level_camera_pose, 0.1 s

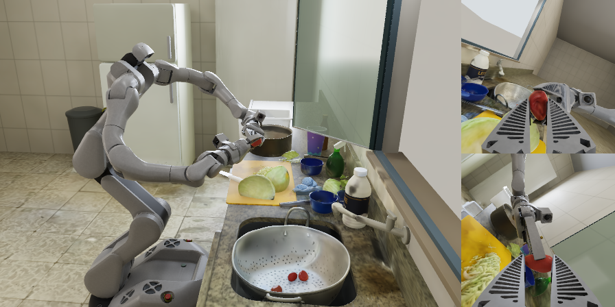R 105 550 1652, 55 2 83, 45 -85 -27, 52. L 111 550 1664, 3 2 -100, -89 -45 -4, 32. Camera 920, 0 34 94, 100 0 0
R526637663555502583545415473052 L528638666503502400411455496032

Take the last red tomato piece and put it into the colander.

R526637663555502584545415473052 L528638666503502400411455496031
